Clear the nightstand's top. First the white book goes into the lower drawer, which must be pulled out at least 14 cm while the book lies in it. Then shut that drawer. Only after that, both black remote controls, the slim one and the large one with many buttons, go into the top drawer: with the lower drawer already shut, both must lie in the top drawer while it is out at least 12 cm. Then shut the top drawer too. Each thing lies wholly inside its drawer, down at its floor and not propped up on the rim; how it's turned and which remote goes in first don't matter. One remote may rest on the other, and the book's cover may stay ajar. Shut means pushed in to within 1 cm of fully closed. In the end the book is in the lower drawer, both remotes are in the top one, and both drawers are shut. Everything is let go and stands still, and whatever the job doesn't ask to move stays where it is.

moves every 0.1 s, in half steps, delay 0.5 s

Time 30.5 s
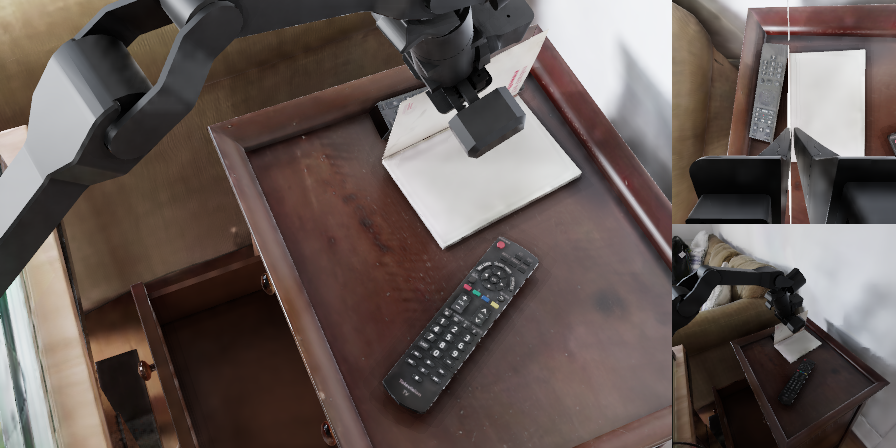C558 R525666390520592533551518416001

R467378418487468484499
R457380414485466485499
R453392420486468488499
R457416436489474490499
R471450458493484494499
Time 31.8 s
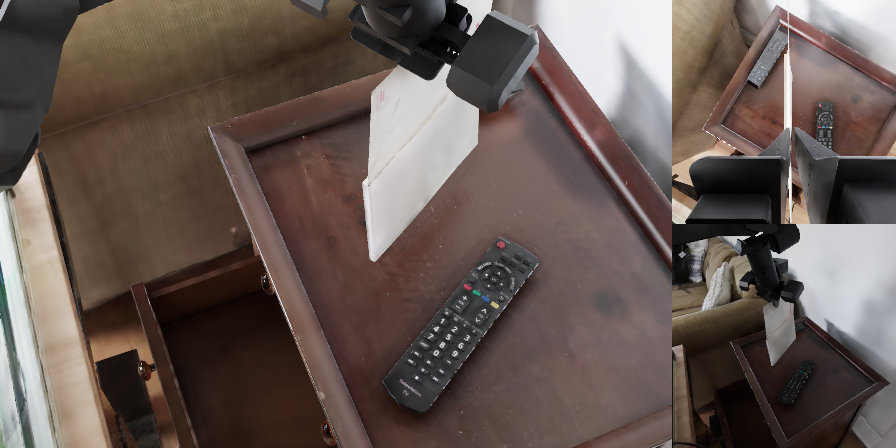C558 R513628364522594527580498440001

R451488447496478500499
R433490435494474501499
R419492428496468502499
R407498427497466503499
R397504429498464501499
R394512435500464500499
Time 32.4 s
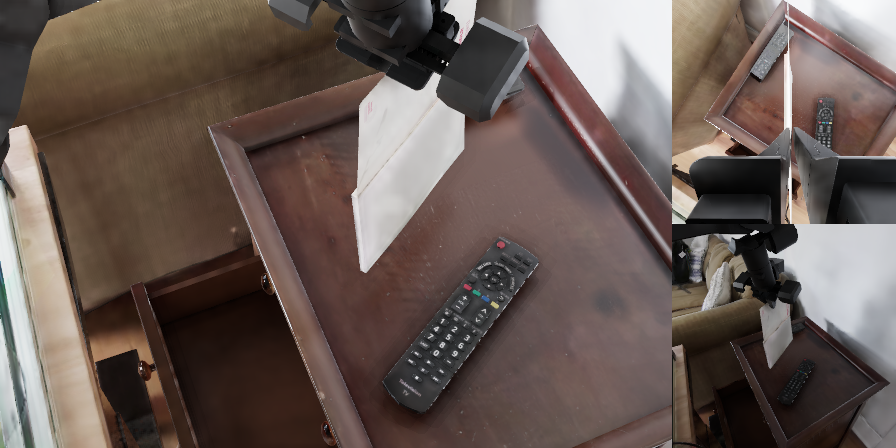C558 R507627358520594528585498447001

R395516443502466499499
R399520452503468501499
R407524462503472501499
R423524472504478500499
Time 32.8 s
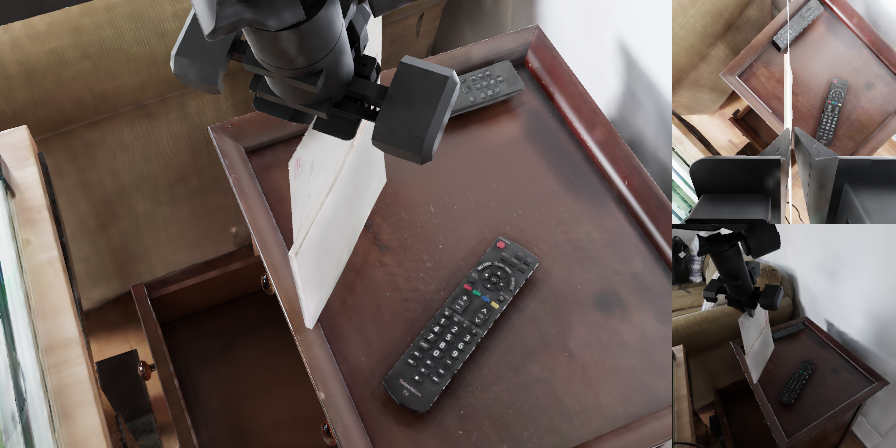C558 R490625343512595530594499467001

R444520481504484498499
R465512489502490499499
R485506496
hold
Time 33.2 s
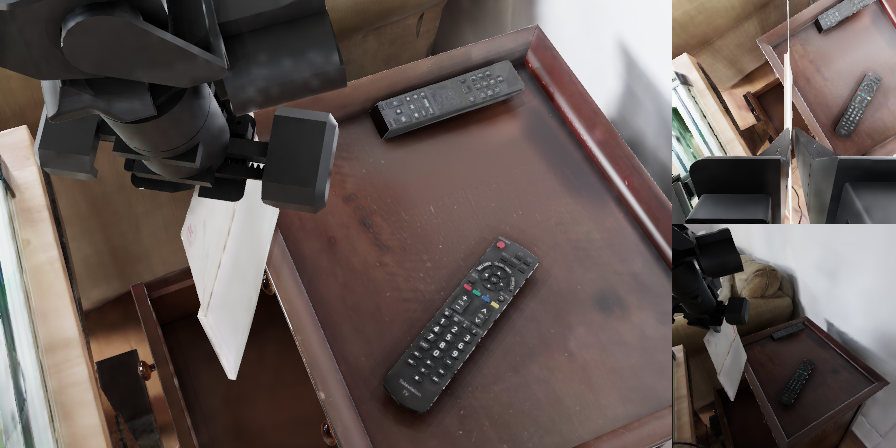C558 R469628333504594533599499489001

hold
hold
hold
R505510502502496499499
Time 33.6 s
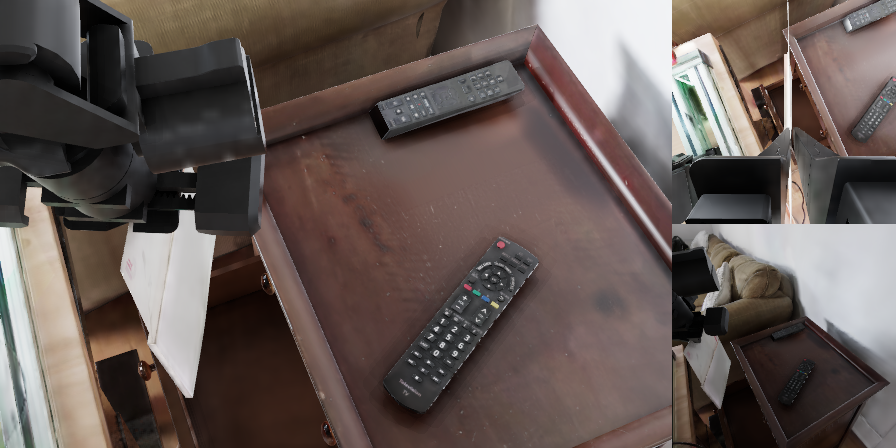C558 R461631331502594535600499497001

R517536504499490498499
R529570507498480496499
R532600508498472494499
R527622508497468493499
R516630506499464492499
R501626502499466492499
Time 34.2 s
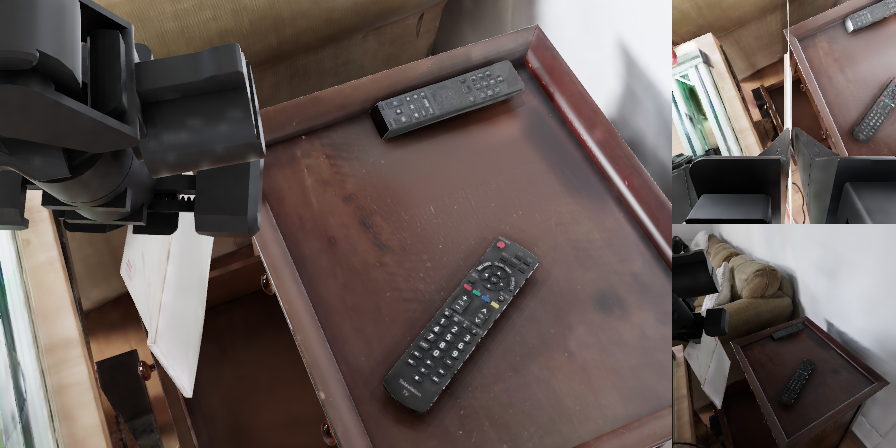C558 R463634331501593536600499500001

R489612500498470494499
R485588500498476496499
R488554498499484498499
R496520500499492498499
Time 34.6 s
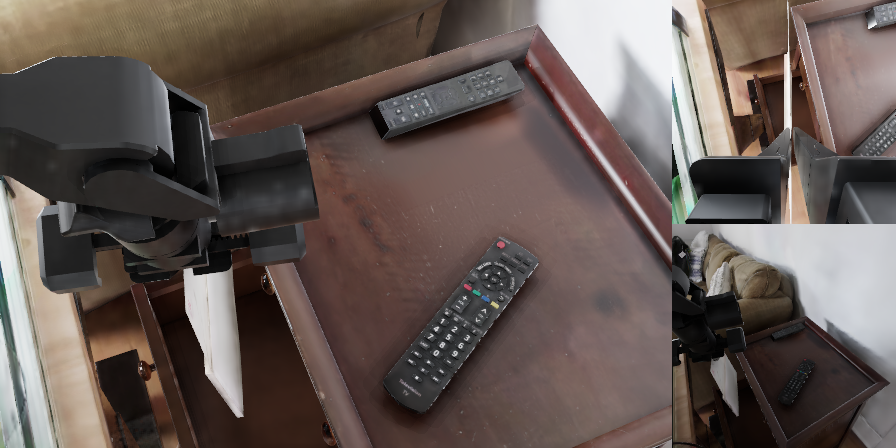C558 R468656333498594535598494521001

R498504501
hold
hold
hold
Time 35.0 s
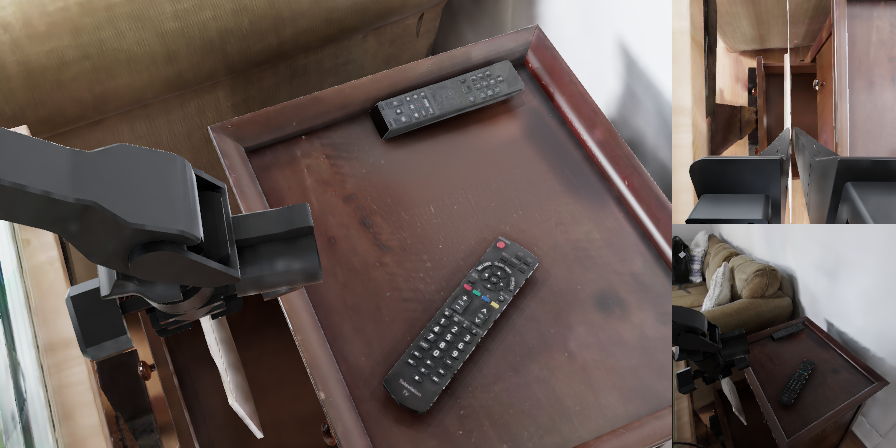C558 R466674333495594534592491539001

hold
R503512501501500497499
R506524504502502495499
R507528506501502493499
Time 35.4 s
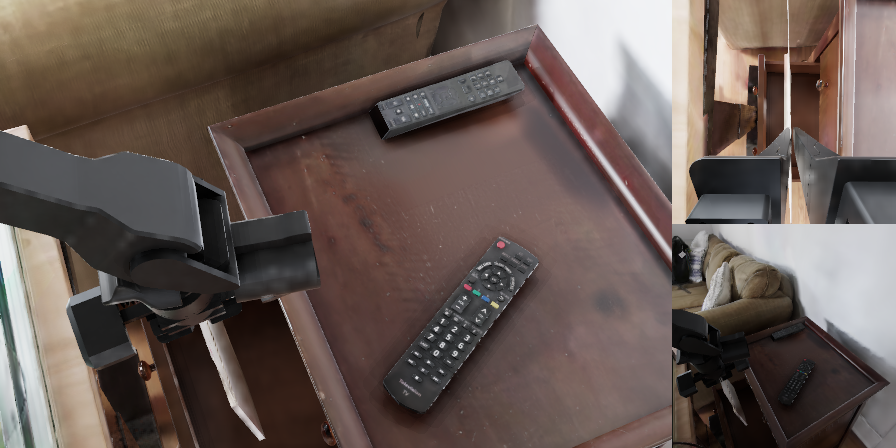C558 R465674333495594533592491539001

R507528506501500493499
R506524504
R506526504500500496499
R506528504499500494499
R507530506501500493499
R507528506501500493499
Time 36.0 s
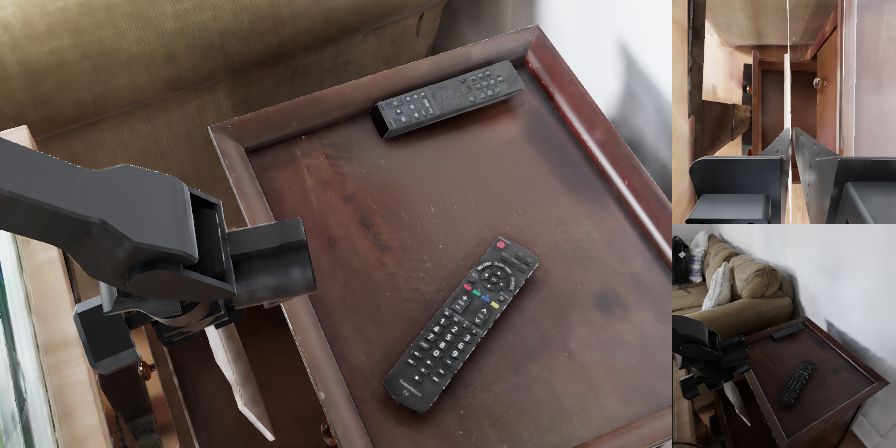C558 R467680334500594534591486538001

R506524504
R507526506501500493499
R507528506503502488499
R507530506503502486499
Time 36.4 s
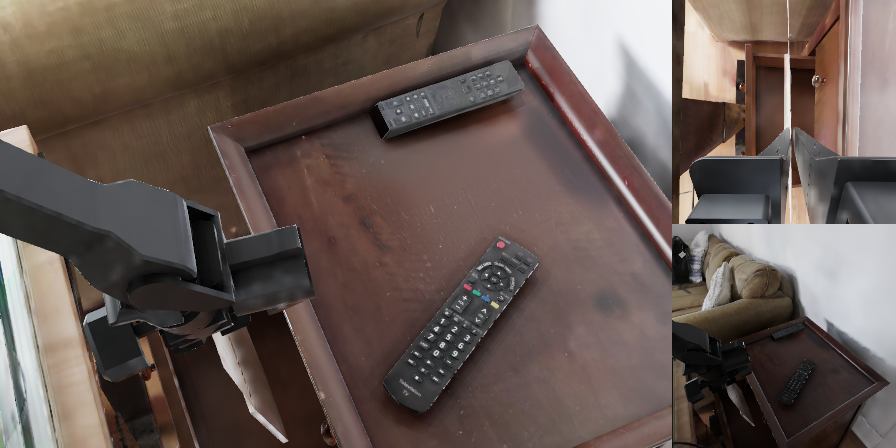C558 R468684335503594534591483538001

R507526506502500488499
R507526506502500488499
R507526506503500488499
R507528506503500488499
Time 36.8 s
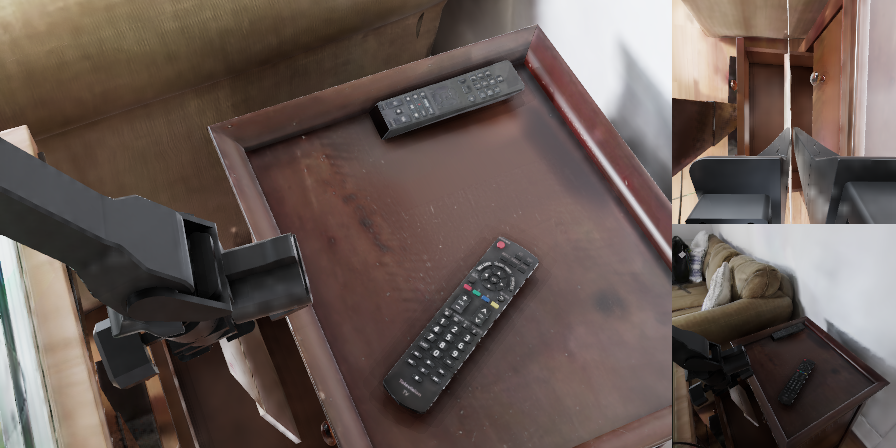C558 R469690336509593536590477537001

R506528504502500488499
R504530505502502488499
R504530505502502490499
R503530503501500491499
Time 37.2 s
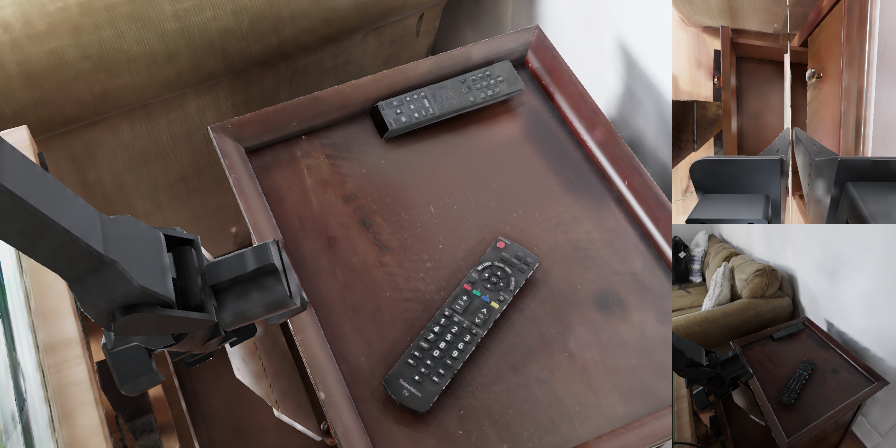C558 R471695337517591537588469537001

R503520503499500494499
R497522499503500492499
R495526498505500487499
R492528497506500484499
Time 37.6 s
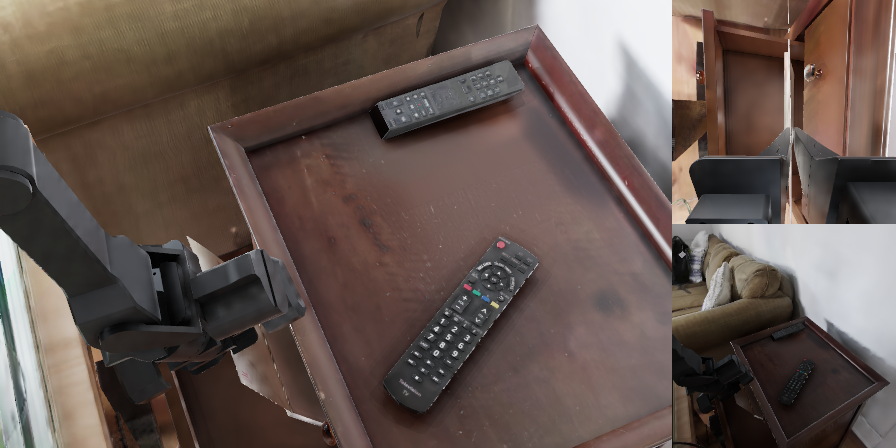C558 R472701338525589539585461535001

R492526497506498484499
R491528495505500487499
R495518498502500490499
R493518499499500503499
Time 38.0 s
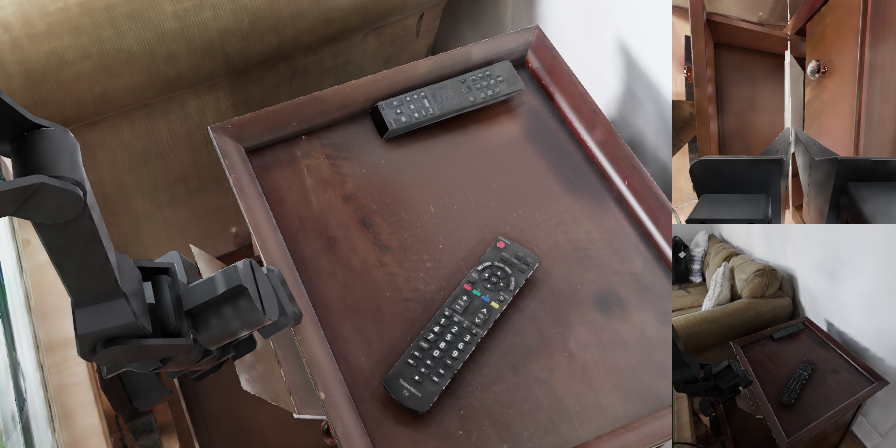C558 R471705338530586540583455534001

R489524496495500513499
R486528493493500518499
R489524494492500517499
R489524494495500518499
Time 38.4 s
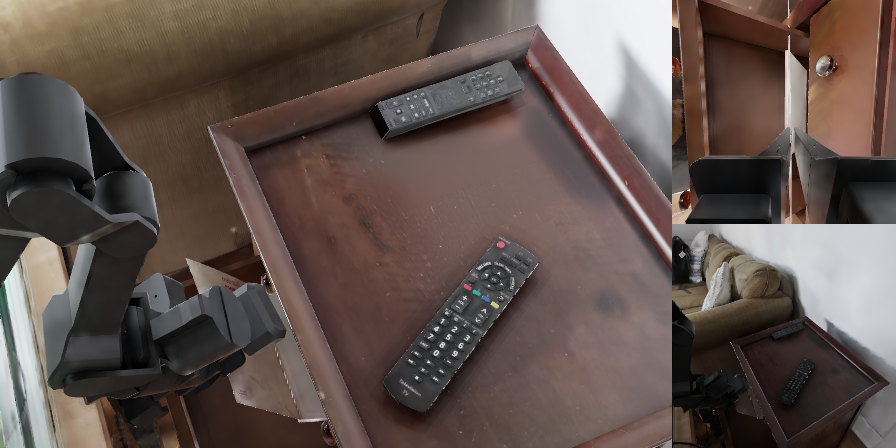C558 R470710337538582543578447533001

R489526494495498519499
R489528494494498522499
R491524495495498518499
R493520494498502516499
